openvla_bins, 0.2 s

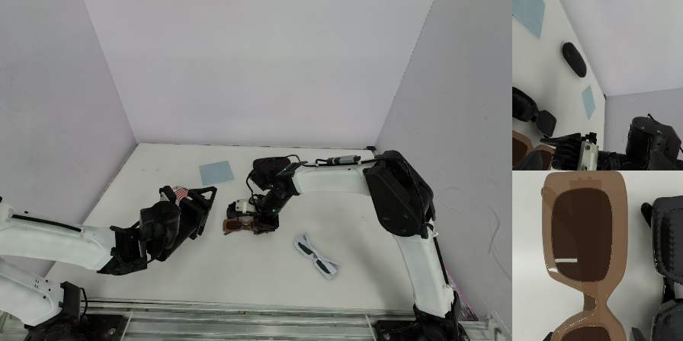R 3 173 774, -37 65 66, 2 -70 71, 46. L -127 83 657, 41 -42 81, 34 -75 -57, 76. Camera 679, 1 -76 -66

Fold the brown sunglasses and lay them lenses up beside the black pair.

128 129 129 129 127 128 94 128 128 128 128 128 128 203
